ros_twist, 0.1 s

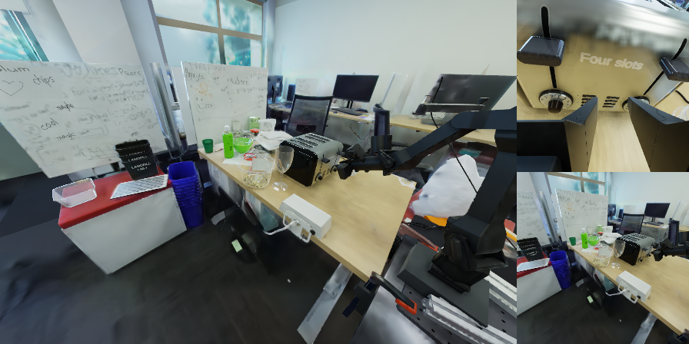R 421 -185 125, 86 -16 -48, -5 -97 23, 30. Camera 140 520 476, 67 -52 -53, -60 -80 2

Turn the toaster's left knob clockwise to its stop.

twist: {linear: {x: -0.005, y: 0.180, z: -0.156}, angular: {x: -0.78, y: -0.02, z: 0.85}}
gripper: {position: 0.030}
